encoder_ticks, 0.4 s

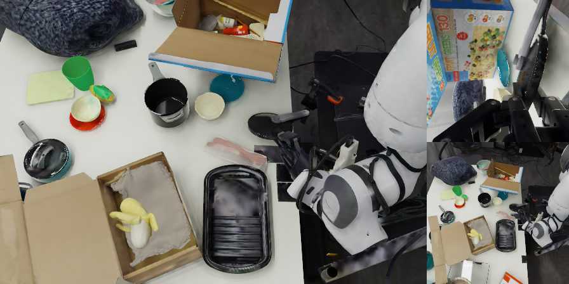R joints 39 25 12 -149 -69 99 85, 327 61 52, 46 -84 -29, -16 25 -96, 18. Camera 438 498 854, 6 -46 -89, -100 -7 -3
2490,2331,2180,358,1263,3177,3012,18

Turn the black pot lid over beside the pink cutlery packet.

2486,2332,2179,348,1247,3189,3031,18
